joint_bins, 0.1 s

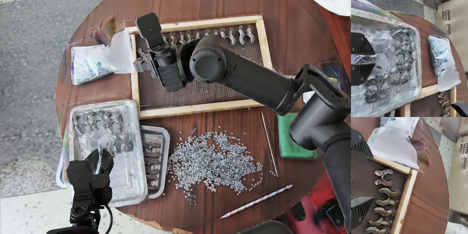R joints -58 -22 56 -76 -100 44 -60, 627 -68 93, 56 4 -83, 8 -100 0, 70. L joints 15 14 -2 -141 8 73 -6, 423 168 41, 70 -20 -69, -28 -96 0, 15. Camera 165 46 1031, 27 -11 -96, -37 -93 0

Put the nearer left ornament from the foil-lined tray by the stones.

128 128 128 128 128 128 128 166 127 129 129 123 129 134 126 0
